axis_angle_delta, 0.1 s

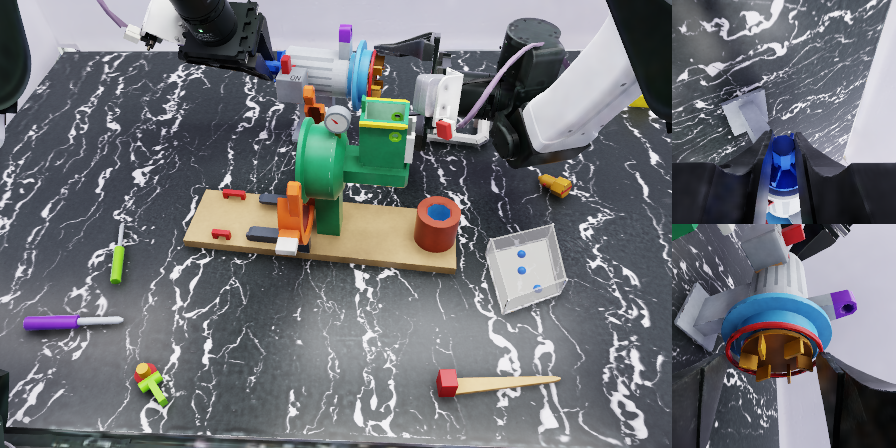R 497 -25 105, 13 99 1, 35 -5 93, 76. L 527 143 107, 49 -8 -87, 86 -13 50, 19. Camera -104 -8 483, 67 5 -74, 6 -100 -2

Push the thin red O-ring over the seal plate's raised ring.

right position: 0.2 0.3 0.1; rotation: 0.13 -0.91 -0.39 1.0; gripper: 3.6
left position: 0.0 0.0 0.0; gripper: 0.0
